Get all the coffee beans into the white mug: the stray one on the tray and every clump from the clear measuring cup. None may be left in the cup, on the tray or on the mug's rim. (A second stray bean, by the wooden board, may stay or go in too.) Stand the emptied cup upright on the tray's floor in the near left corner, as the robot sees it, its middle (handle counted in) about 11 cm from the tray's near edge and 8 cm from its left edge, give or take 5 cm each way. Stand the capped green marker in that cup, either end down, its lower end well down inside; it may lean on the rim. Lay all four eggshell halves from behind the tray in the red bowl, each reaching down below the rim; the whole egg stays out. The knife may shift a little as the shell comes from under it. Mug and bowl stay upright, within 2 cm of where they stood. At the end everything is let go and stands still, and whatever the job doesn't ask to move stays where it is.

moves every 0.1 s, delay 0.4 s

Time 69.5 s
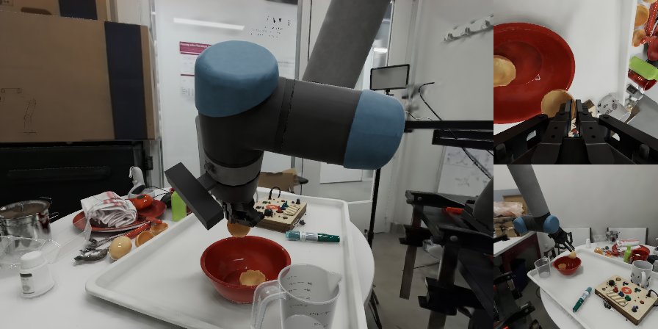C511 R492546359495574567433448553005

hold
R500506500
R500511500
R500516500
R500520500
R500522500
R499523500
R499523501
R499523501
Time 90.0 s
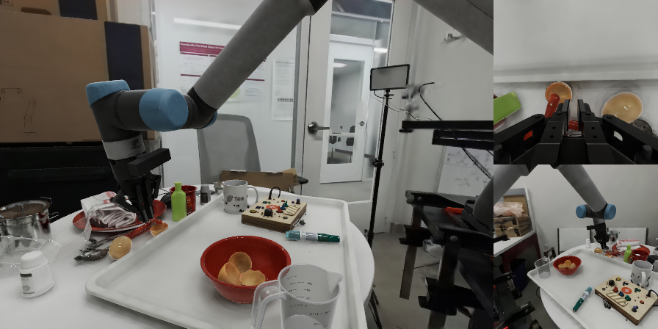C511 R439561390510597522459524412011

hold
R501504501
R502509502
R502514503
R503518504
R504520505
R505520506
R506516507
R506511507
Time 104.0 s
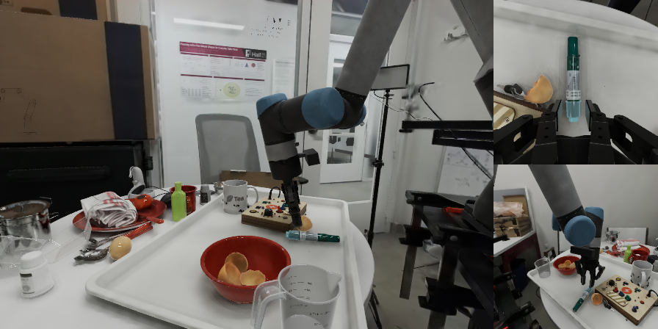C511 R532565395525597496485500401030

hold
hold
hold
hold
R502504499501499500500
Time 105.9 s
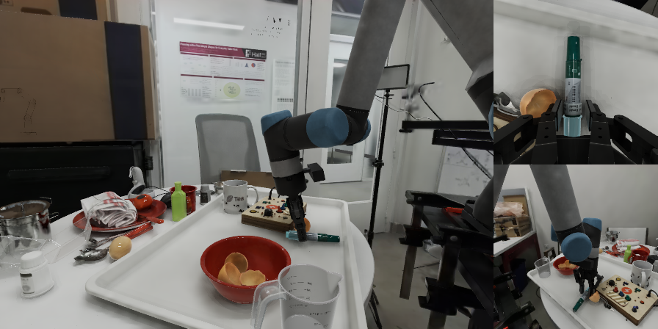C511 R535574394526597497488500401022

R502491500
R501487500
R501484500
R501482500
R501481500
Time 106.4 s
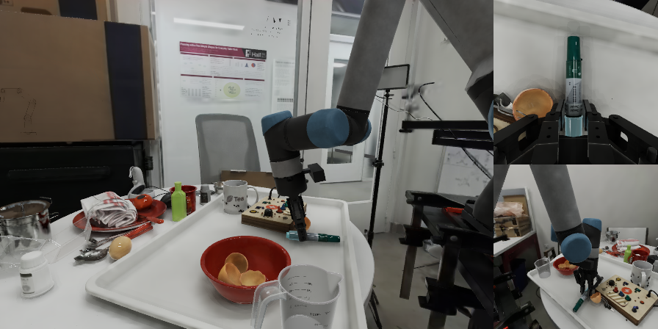C511 R536574394526597497488500401022

R501480500
R501480500
R501484500
R501489500
R501493500
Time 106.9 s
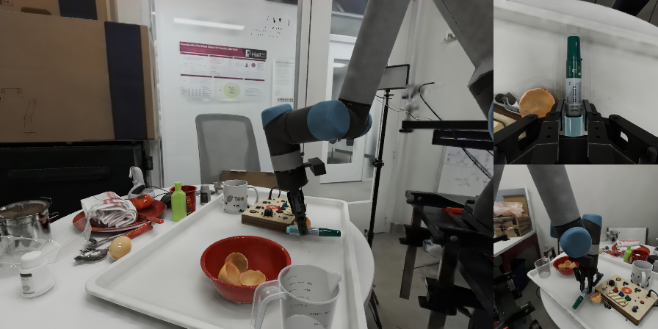C511 R536568394526597497488500401022

R501496500
R501497500
R501498500
hold
hold
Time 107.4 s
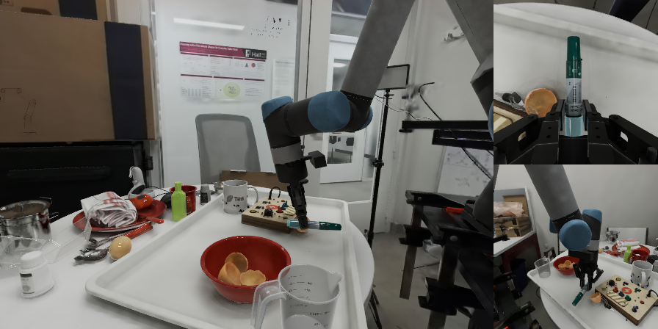C511 R536566394526597497488500401022

hold
hold
hold
hold
R499500498499499500490
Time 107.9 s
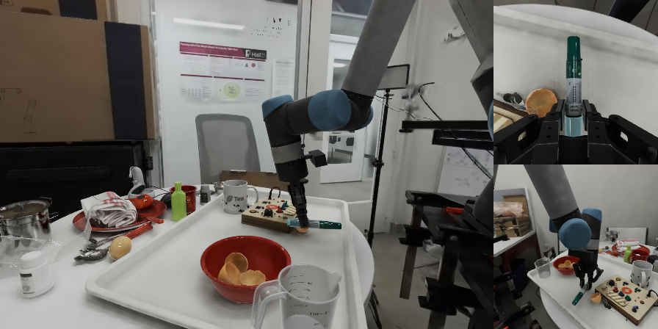C511 R536565394526597497488500401022

R499499494497497501490
R498498487493494502490
R497496478489490504490
R496494468484485506490
R495491458480481509490
R494488450476478512490
R492484442473475515490
R491479436471473519490
R490475431470471522490
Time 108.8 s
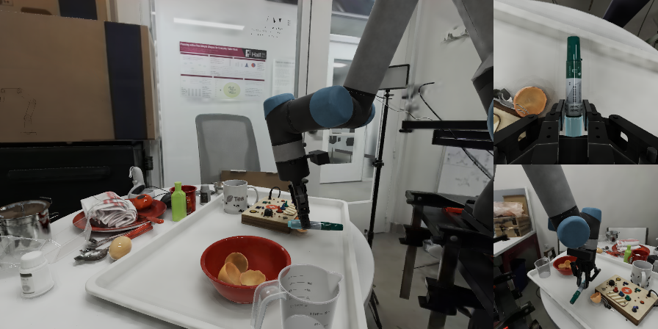C511 R535564387522597487500487401022

R488470427469471526490
R487466425469471529490
R485461424470472532490
R484458425471473535490
R483455428473475537490
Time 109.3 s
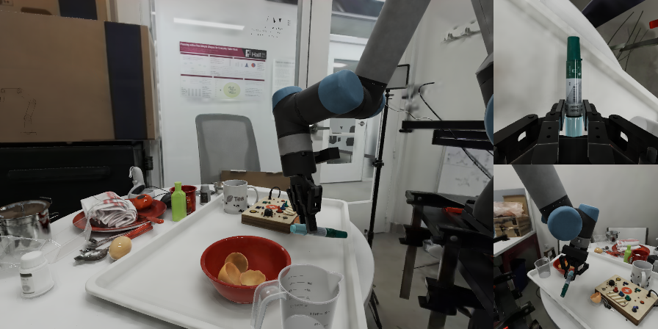C511 R533557367510592463532462413022

R482453432476478539490
R482452436478481540490
R482452442481484540490
R482453448484487538490
R482456455486490536490
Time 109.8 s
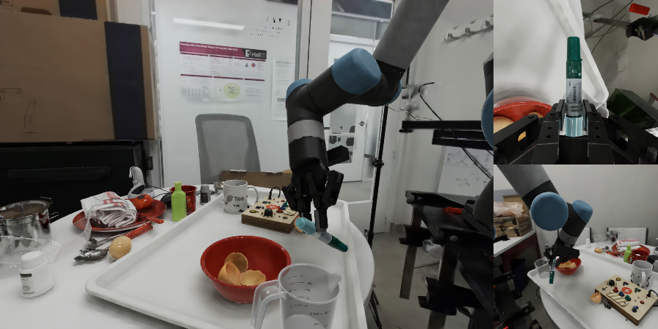C511 R528545345493578438569459440022

R483459462489493534490
R485464468491495530490
R487469474493497526490
R489475481495498521490
R492482487496499515490
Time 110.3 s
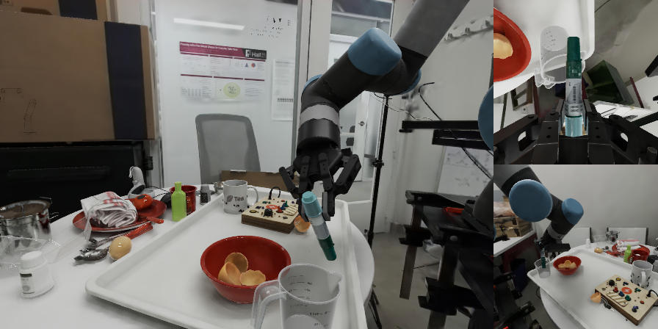C511 R523532331477562425587479456022

R495488492498499510490
R497493495499500506490
R498496497
R499498499
hold
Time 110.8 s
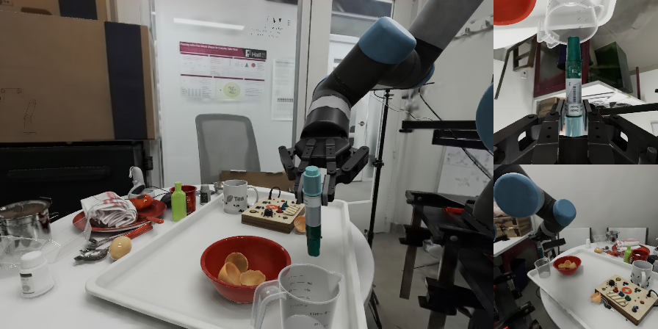C511 R520524324466550420591497459022

hold
hold
hold
R499506499501500499490
R498511498502500498490
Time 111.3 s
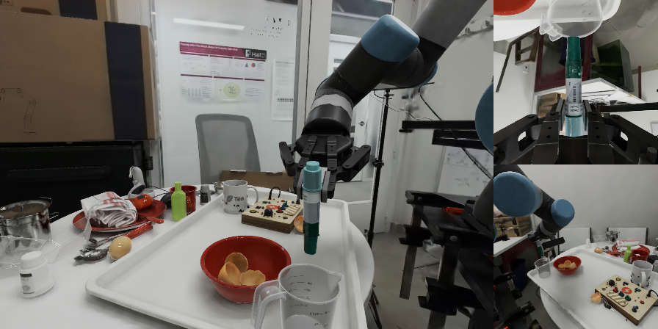C511 R519524324464549421591500459022

R498517498502500497490
R499520498
R500523498
R500524498
R501524499
R501524499
R501524499
R501524499
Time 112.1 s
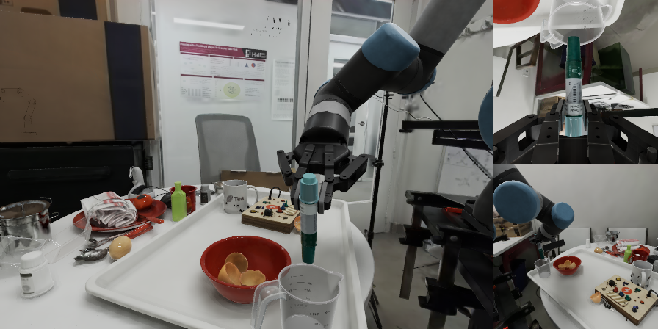C511 R519529324465551421591498458022

R501525499
R501525499
R501525499
R501525499
R501525499
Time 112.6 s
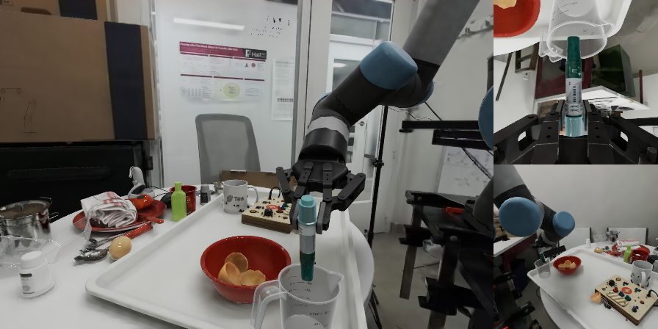C511 R519536324465551421591498458022

R501524499
R501524498
R501524498
R501525498
R501525499
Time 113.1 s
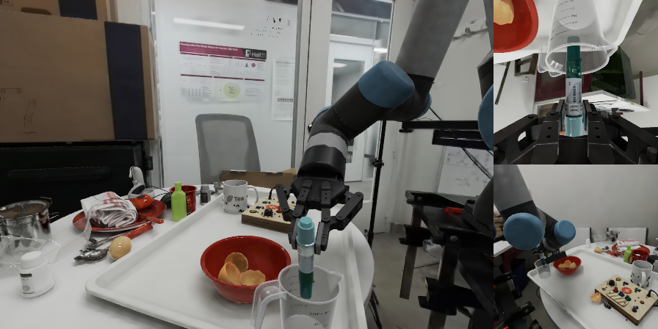C511 R519543324465551421591498458022

R501523499
R501521499
R501516499500500500514
R501511499500500500512
R501507499500500500512
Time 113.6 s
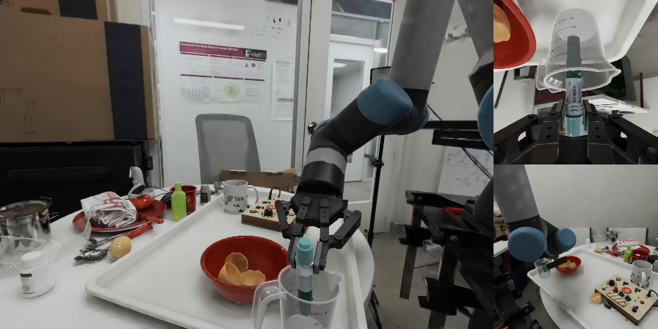C511 R519550324465551421591498459022

R501504499500500500512
R503500504500500500512
R505496508
R506492512
R507490515
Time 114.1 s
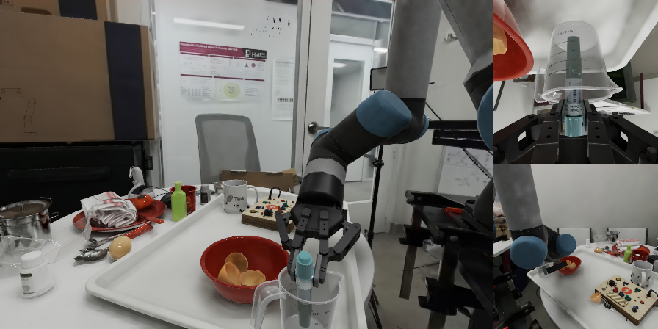C511 R519553323465551422591498458035

R506486516500499500505
R505484516500499500505
R504481513500499500514
R502479510500500500514
R501478507501500500521
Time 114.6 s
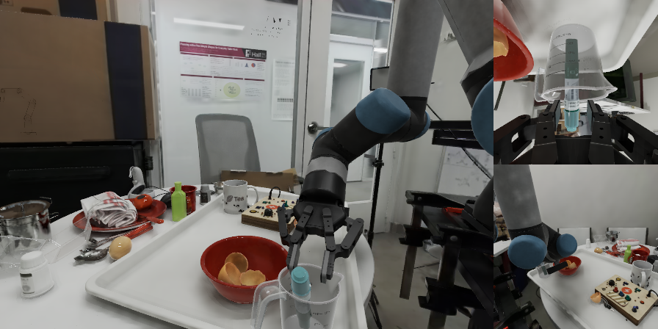C511 R521551326465551421591498458034

R500477505501500500518
R500477504501500500522
R500476503501500500519
R500476503501500500522
R499476502501500500519
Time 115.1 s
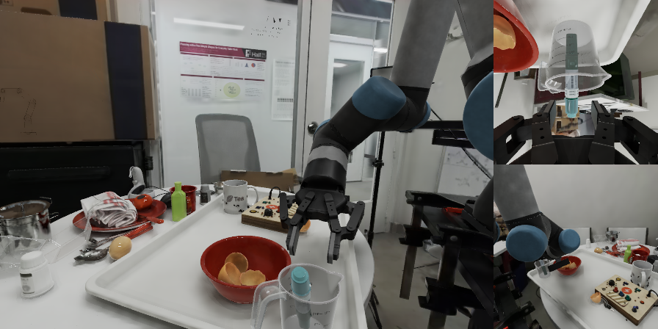C511 R522545329465551421591498459051

R499476502501500500523
R499476502501500500519
R499481502500500500513
R499487502500500500510
R499492502
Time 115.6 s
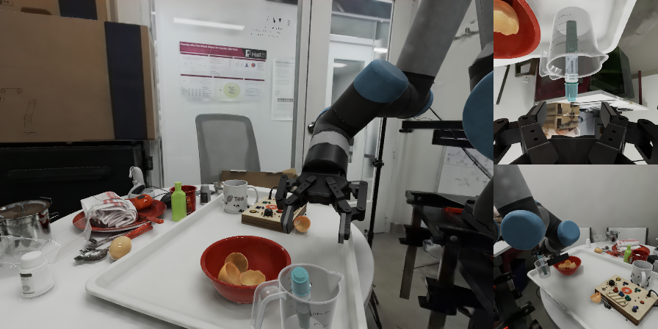C511 R522539329465551421591498459072

R499495502
R499497502
R499498502
R499498502
hold
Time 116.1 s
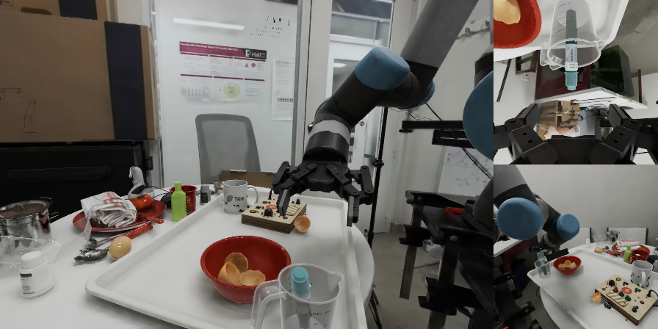C511 R522535329465551421591497458085

hold
hold
hold
hold
hold
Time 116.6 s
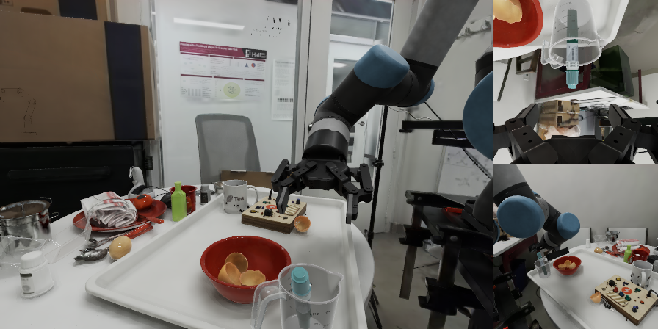C511 R521535329465551421591498458085

R501502500
R502504502501500497500
R503509506503500494500
R505514510504501490500
R507519516506503486500
R509524521508504482500
R511529527510506479500
R512533534512509476500
R513536541514512473500
R514538548517515472500
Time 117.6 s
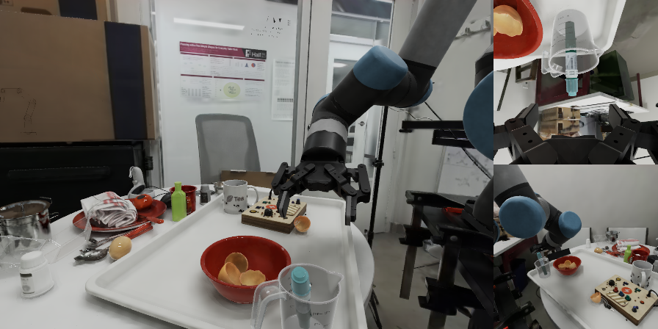C511 R523538333469557424590492457085

R514538554519518470500
R514537560522521470500
R513536566524525471500
R513533571525528472500
R512529574527531474500
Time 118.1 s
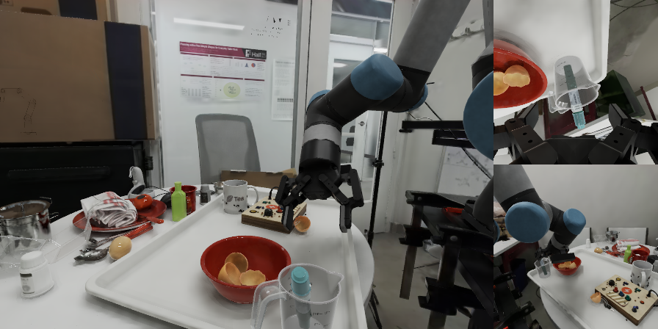C511 R527548344479574436580475445085

R512525577528534476500
R512520577529536479500
R511515577529538482500
R511509575529538485500
R510505572529538488500
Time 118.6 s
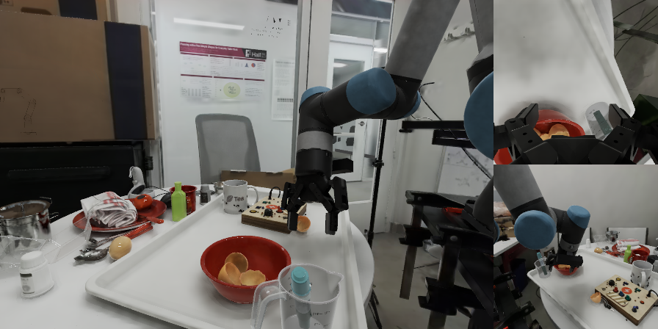C511 R531559365490592462552473419085

R510501568528536491500
R509497562526535493500
R508495555524532496500
R507494548521528498500
R506493540518524499500
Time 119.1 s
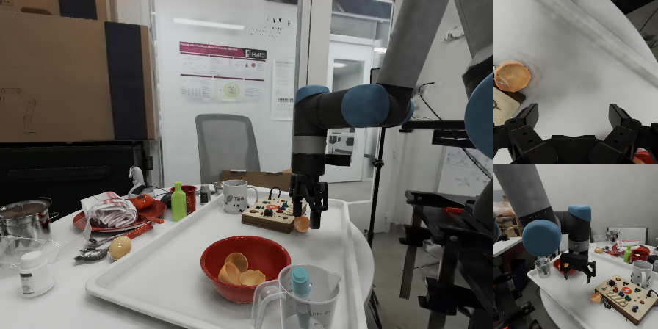C511 R535562388499600494513495401085

R505494531515519500500
R504495522511514500500
R502497513507509500500
R501499507504505500500
R500500503
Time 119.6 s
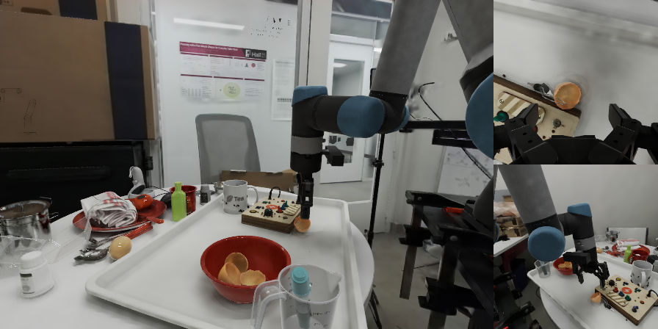C511 R537560404505598518481519404085

hold
hold
R499502499
R499502499
hold
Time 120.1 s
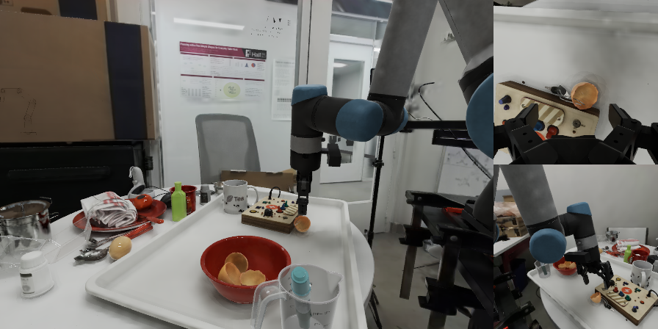C511 R538559407506597523476524406085

hold
hold
hold
hold
R501504501500501500476
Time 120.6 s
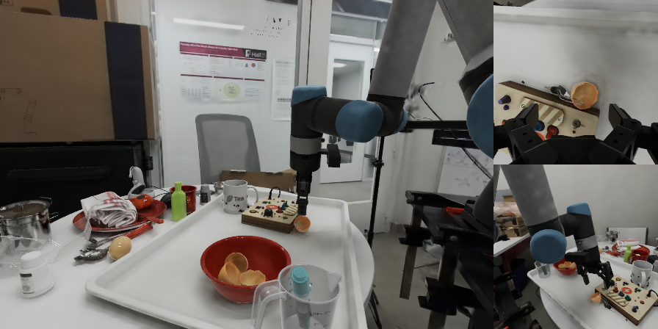C511 R538560407506597523476524406085

R503508502501502500476
R503512503501503500460
R504514503501503500460
R504514503501502500460
R503513503501502500464
R503513503500501500465
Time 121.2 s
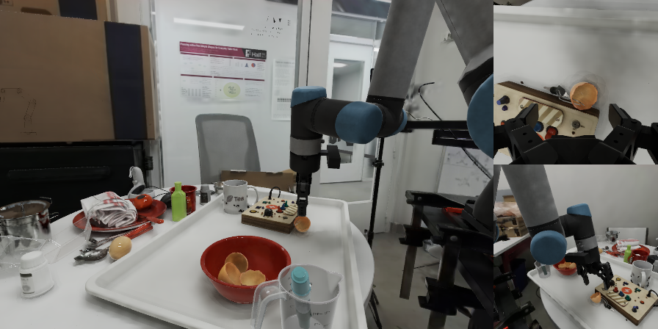C511 R538561407506597523475524406069

R502512503500501499472
R502512504500501499477
R502512504500500500487
R502509504500500500479
R502506503500500500483
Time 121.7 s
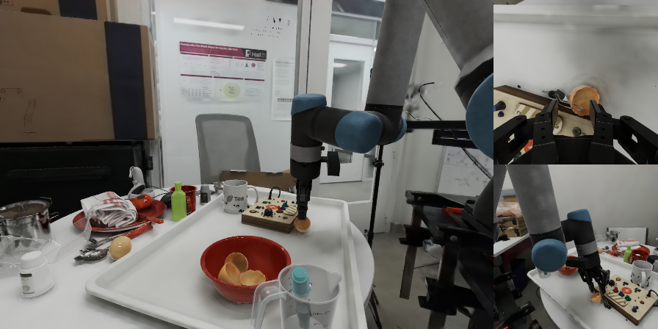C511 R538565408506597524473525407030

R502503502500500500483
R502502502500500500483
R502501502500500500491
R502500502500500500494
R502494500500500500494
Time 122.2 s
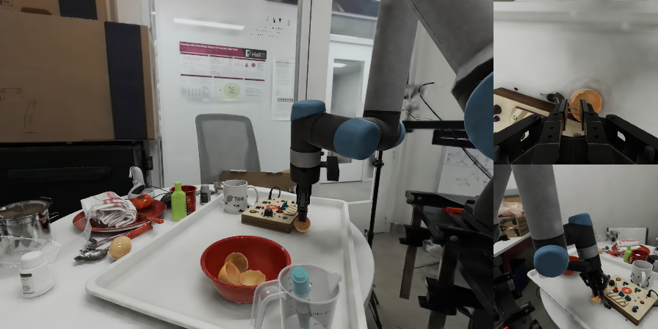C511 R539568409507597524473525407009

R502488498500500500494
R502483497
R502479496
R502477496
R501476497
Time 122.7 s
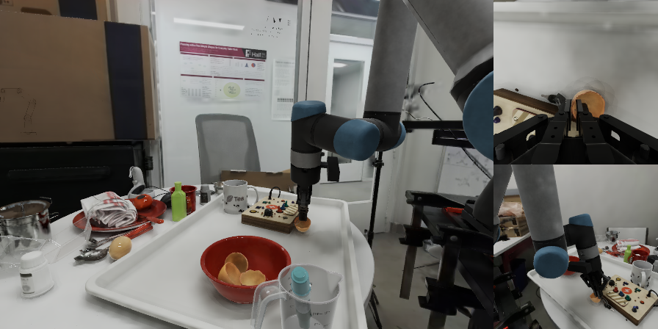C511 R539567409507597524473525407006

R501475497
R501475498
R501474498
R501474498
R500480498
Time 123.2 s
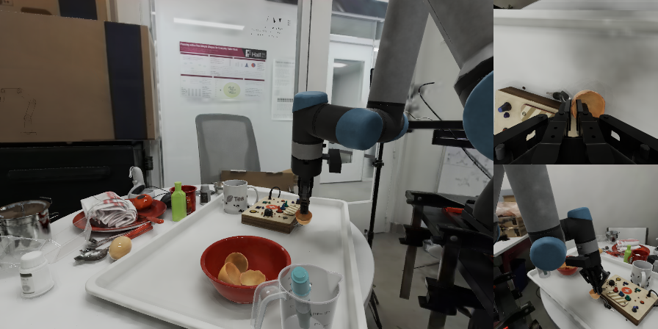C511 R540561409507597524473525407006

R500486498
R500492498
R500495499
R500497499
R500498499
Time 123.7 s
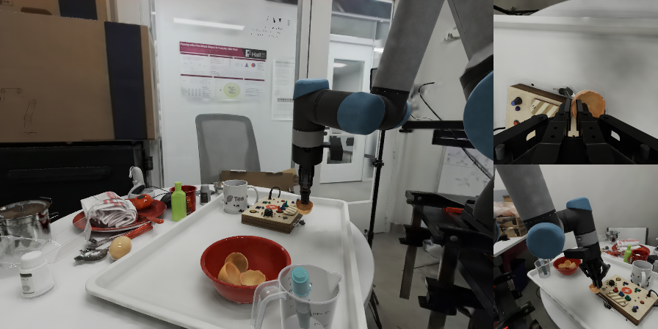C511 R540555409507597524473525407006

hold
hold
hold
hold
hold
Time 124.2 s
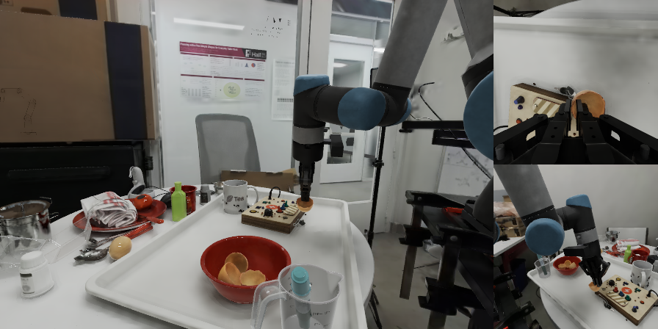C511 R540553409507597524473525407006

R493500494500498500494
R477498480500490500494
R454495458500480500494
R433492431500468500494
R418489405500459500494
R433490420500466500494
R434489406500462500494
R441489400500462500494
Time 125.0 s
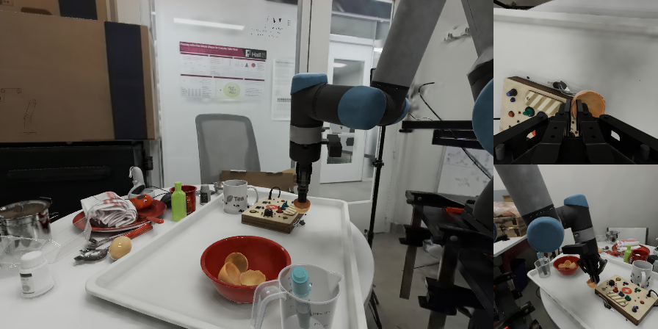C511 R533553402505597524483525405006

R447489398500463500494
R459490412500469501494
R473492438500478501494
R484495462500487501494
R491496481500493501494
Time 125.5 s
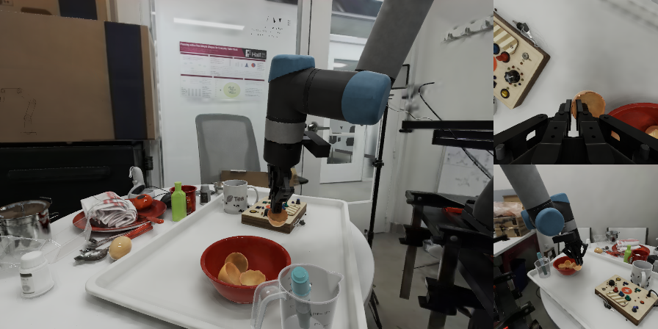C511 R511550370494597524525524406006

R494498492501497500494
R496498497
R497498500
R498499501
R499499501
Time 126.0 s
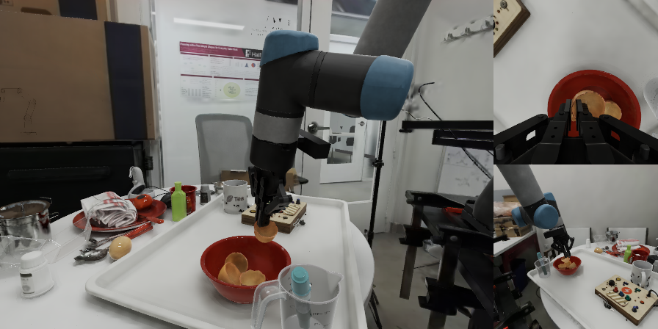C511 R506548358490597522539524411006

hold
hold
hold
hold
R500506500
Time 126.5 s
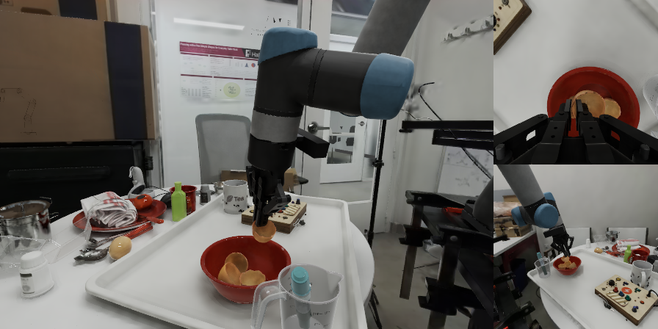C511 R505548358490597523539525411006

R500511501
R500516501
R501520500
R502522500
R502523500
R503524500
R503524500
R503524500
